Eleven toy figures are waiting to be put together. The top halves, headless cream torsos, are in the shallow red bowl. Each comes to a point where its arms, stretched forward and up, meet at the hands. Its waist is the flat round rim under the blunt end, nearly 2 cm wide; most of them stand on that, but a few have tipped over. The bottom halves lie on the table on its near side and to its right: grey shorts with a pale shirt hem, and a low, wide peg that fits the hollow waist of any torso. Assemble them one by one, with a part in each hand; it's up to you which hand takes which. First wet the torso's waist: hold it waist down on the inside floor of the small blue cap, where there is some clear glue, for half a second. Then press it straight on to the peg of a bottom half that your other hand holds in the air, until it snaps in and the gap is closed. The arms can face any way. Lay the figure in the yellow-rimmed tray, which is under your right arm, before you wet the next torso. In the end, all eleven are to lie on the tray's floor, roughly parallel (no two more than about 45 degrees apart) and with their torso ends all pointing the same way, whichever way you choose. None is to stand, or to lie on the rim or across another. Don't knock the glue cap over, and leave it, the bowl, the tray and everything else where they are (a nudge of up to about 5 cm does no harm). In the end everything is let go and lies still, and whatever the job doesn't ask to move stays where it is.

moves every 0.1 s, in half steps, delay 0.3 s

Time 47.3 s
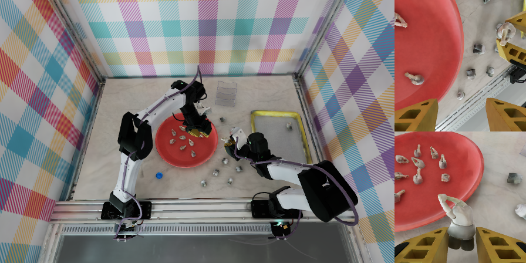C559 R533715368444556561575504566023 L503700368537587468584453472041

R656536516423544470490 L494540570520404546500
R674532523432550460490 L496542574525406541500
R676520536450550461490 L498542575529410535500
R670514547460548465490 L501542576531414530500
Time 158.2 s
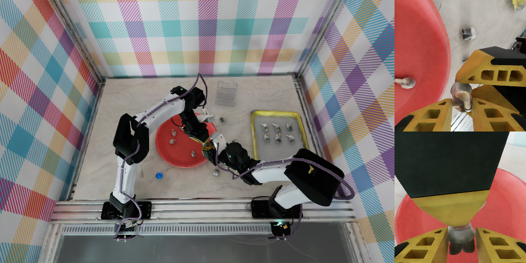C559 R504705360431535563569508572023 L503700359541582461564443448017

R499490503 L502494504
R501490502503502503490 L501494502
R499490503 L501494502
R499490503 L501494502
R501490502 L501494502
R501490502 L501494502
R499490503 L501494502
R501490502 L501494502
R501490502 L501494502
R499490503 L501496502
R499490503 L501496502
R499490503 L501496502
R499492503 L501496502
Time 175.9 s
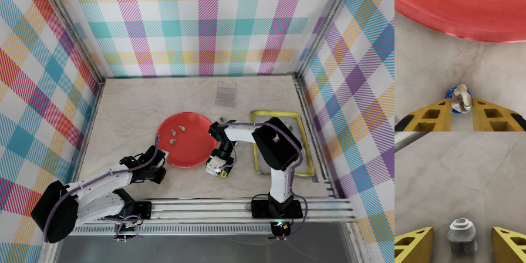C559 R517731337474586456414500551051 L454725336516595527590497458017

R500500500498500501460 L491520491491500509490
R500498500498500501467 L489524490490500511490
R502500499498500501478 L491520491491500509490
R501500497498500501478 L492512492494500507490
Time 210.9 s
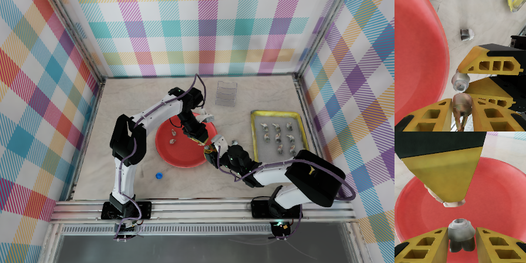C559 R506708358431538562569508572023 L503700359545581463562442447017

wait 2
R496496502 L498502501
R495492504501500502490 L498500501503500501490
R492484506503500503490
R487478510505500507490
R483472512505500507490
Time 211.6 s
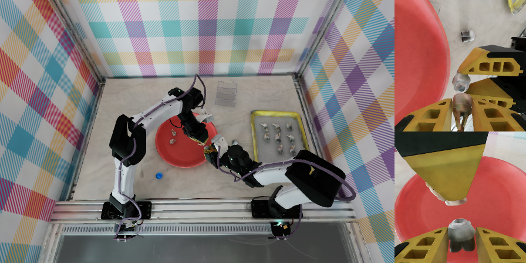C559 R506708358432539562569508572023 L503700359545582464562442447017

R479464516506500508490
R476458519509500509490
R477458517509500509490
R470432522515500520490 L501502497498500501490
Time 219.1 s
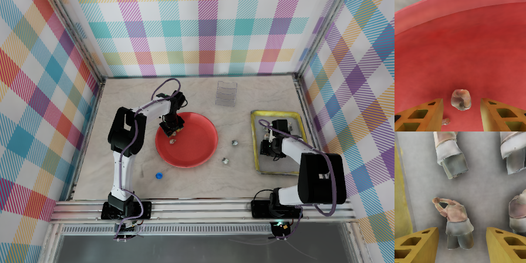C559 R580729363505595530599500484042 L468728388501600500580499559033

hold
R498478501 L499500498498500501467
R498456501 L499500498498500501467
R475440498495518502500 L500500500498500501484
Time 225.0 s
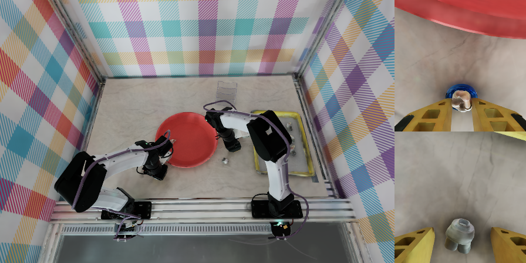C559 R541731374539592508525498403050 L452729334500600499591499458017

R498498501503500501460 L496506495
R498498501503500501460 L498506495
R498498501501500502468 L496506495
R502498499500500500477 L496506495
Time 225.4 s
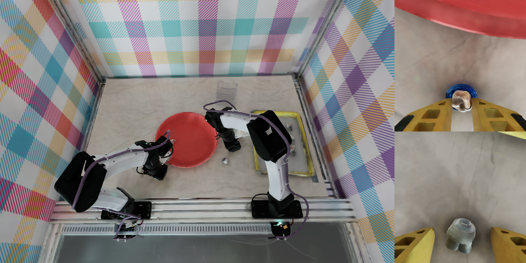C559 R541731375538592509525499403041 L452729334500600499591499458017

R502498499500500500477 L496506495
R499498498500500500477 L498506495
L498506495
L498506495
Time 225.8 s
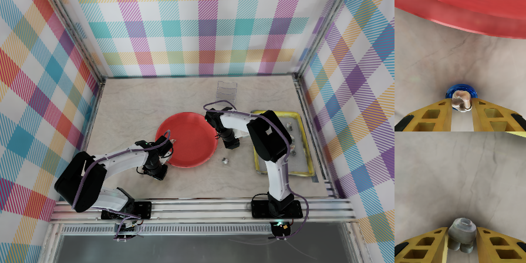C559 R541731375538592509525499403023 L452729334500600499591499458017

L498506495
L496506495
R498474505506500504490 L496506495
R495450513513500510490 L496506495
R488426503505482511490 L498506495
R483406490498464514490 L498506495
R466420473487430519490 L498506495
R454442459481402526490 L498506495
R435462467493392529490 L496506495
R421472489509392535490 L496506495
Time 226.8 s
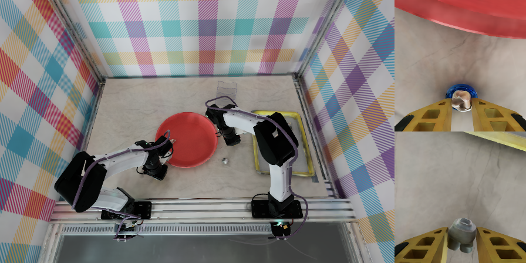C559 R540722377533593516533504406023 L452729334500600499591499458017

R415472505521396539490 L503492503503500497490
R414468509528398538490 L509480509509500491490
R419464505534398533490 L509464509509500491490
R418460503540400531490 L508450508508500494490
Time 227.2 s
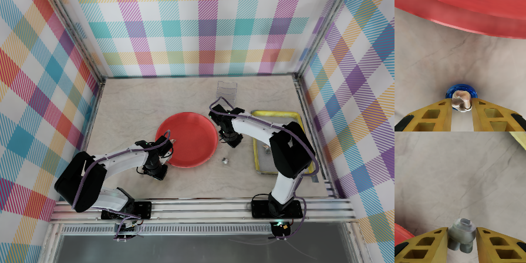C559 R535717371514596523572506431023 L452729334500600499591499458017

R418456503547400527490 L511436504496502495490
R419452505553402525490 L515424500486504498490
R419448505559406524490 L551418506471512484490
R418444508565408524490 L581424506457518473490
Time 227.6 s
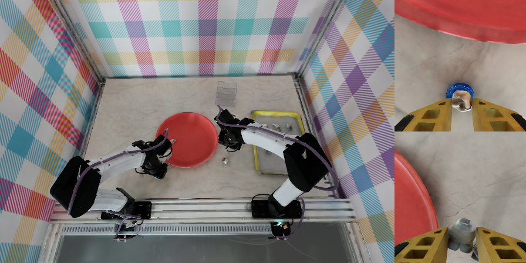C559 R529716368491594533594519471023 L453725336504600503590498457017

R416440507571412521490 L602436512447522464490
R416432507577414521490 L605440515445522461490
R415426505583418520490 L603436520448520457490
R417420504588422520490 L603432524450518456490
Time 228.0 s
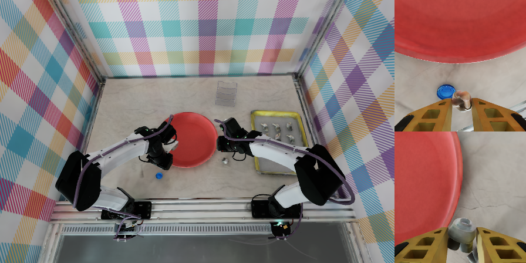C559 R524715365471586543596524516023 L463714341511599495587488452017

R419422499587428518490 L601430532455516457490
R420424492587432518490 L599432537459512457490
R426430487575442517490 L595440537468510462490
R432436484566450517490 L591444536476508465490
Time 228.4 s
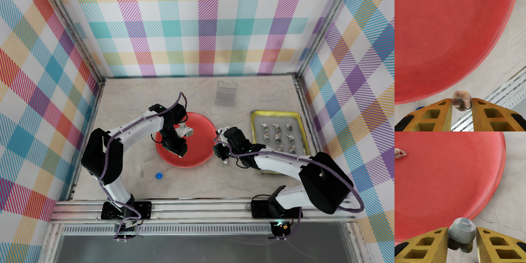C559 R518714363454572551582513555023 L481706351528593475577463447017

R441440489551462517490 L575464517480508474490
R449452490540472515490 L562484497480506480490
R459458496528480514490 L538500477480504489490
R467464499520486515490 L529508467482502493490
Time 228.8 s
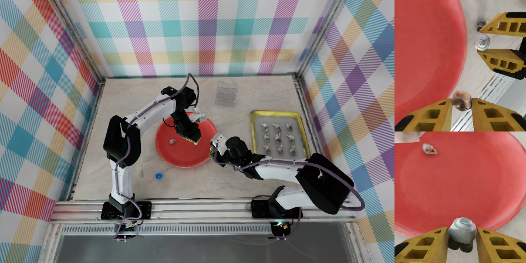C559 R512714359441559555565494575023 L496699362542585467565447446017

R474462505515490515490 L522502475484500494490
R476464504514492516490 L514502483487498495490
R477468503513492514490 L512500488487496495490
R477468502511492515490 L510500489487496495490
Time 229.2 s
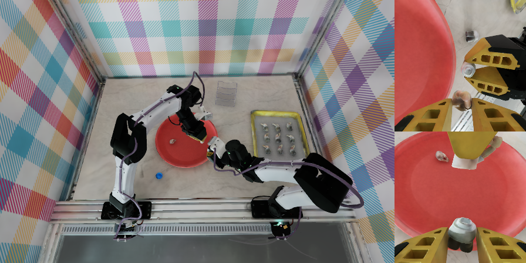C559 R509712358437554556559488579023 L502700362544582463561443446017

R478470501510492513490 L510500489487496495490
R481474502507494512490 L510500489487496495490
R485480500506494508490 L509502490488498497490
R489488500503496507490 L505504491491498500490
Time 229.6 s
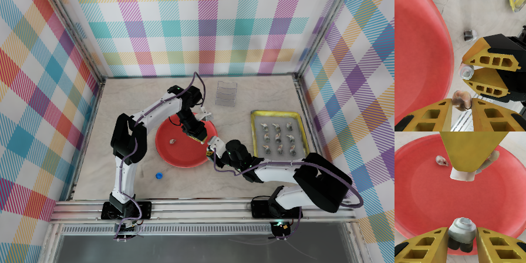C559 R508711358436552557559486580023 L502699361544582463561442446017

R496494500 L502502495
L500498496
L498498496
L498498496
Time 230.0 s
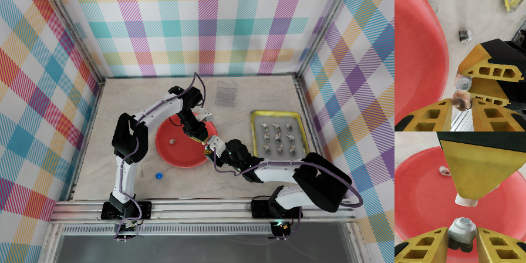C559 R506708358432547556558487581023 L503700360546579460561439449017

hold
hold
hold
hold
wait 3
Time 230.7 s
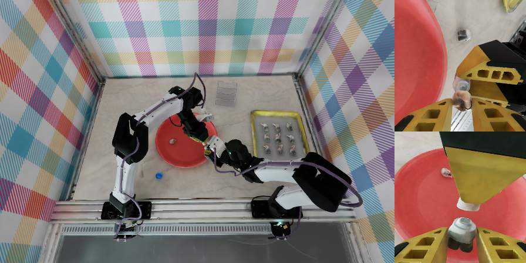C559 R506708358431546556557487581023 L504700360546579459561438450017

hold
hold
R498498501 L503498501501500497490
R496496502 L505498502
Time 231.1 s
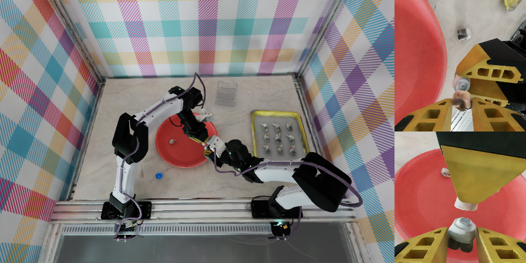C559 R506708358431546556557487581023 L503700359546579459561438450017

R495490504501502502490 L505498502
R492486508 L505498502
R491480510503502503490 L505498502
R489474514504502505490 L503498503
R484466518507502506490 L503498503
R479456522508502508490 L503498503
R470426531516502517490 L504502498
R462402537522502525490 L505508496497502499490
R463398536526502528490 L502510495
R465394535526502530490 L501514493
R467398534526502530490 L501514493
R467398534526502530490 L501514493
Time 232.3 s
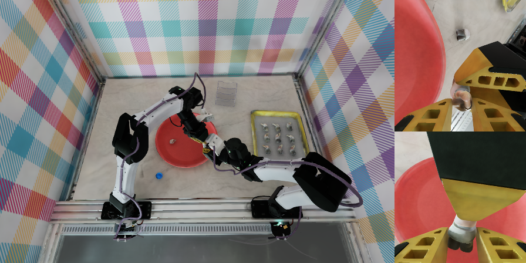C559 R504705359430544556557487581023 L504700359547578458560438451017

R482446519513502514490 L501506497
R498492505502502499490 L501498502501500497490
R500494504
R502496504
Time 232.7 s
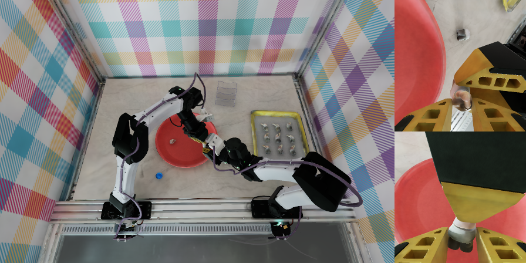C559 R504705359430544556557487581023 L504700359547578459561438450017

R501496502
R501496502
R502496504
R502496504
R501496502
R501496502
R500496504
R500494504
R499494503
R499494503
R499494503
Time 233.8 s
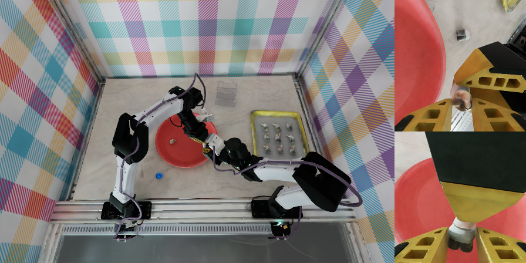C559 R504705359430544557557487581023 L504700359547578459560437451017

R498494501
R498494501
R498494501
R498494501
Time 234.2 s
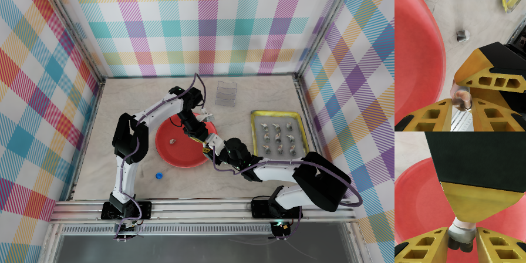C559 R504705360431544557558486581023 L504700360547578459560437450017

R498494501
R498494501
R498494501
R498494501
R498496501
R498496501
R498496501
R498496501
R498496501
R498496501
R498496501 L500498500500500500528
R498496501 L500498500500500500528
R498496501 L498498501501500502522
hold
L496502502
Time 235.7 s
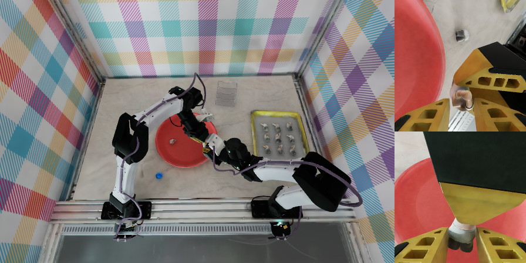C559 R504705360431544557558486580023 L504700359548577458560437451032

L496502502
L496502502
hold
R512520493495500498490 L485482511
R524538485495500498490 L476464519
R566550477482504493490 L435484540524516514500
R606556468470506487490 L396518557543530523500
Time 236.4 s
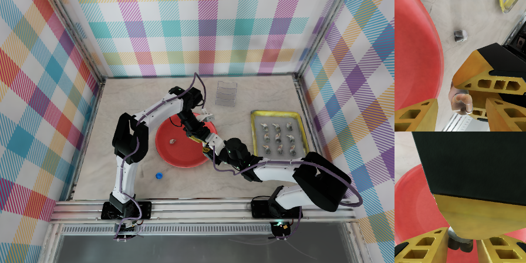C559 R504705360430543558558486580023 L504699359548577458559436451044

R658578437435512472490 L354562576565542548500
R689614392402510456490 L334578589581552565500
R692626386396510448490 L353580593583552564488
R687614393400510446490 L380578604581550554488
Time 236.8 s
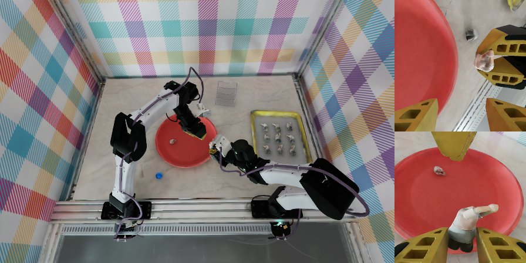C559 R514706359434546559562489578023 L496698365541584465558446439044

R673570412410516455490 L405578586562538540494
R654534427424516468490 L418576567545528533500
R644532436432518469490 L443562545529518522500
R648542439433522468490 L465546531520512515500
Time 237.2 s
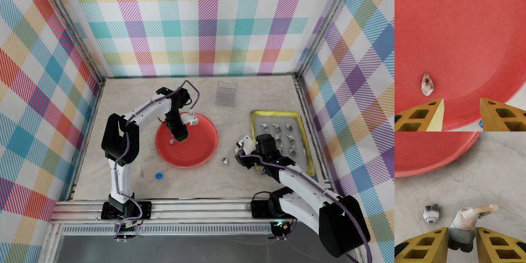C559 R545716355456575549574500567023 L475711373509599487549484415032

R647548437437526471490 L484524529517506508500
R650548438441528471490 L492512526513502505500
R615552444454522479490 L493506523511500504500
R578560450462514488490 L493506518508500503500
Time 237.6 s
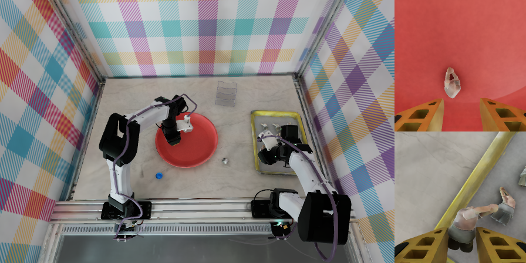C559 R572717353479591535586501550023 L467721375498600496541497409032

R536560458472504497490 L494506516508500503500
R511560467481500502490 L493506514508500503500
R498548470486500504490 L492506512506498504500
R491540465485500506490 L492504508
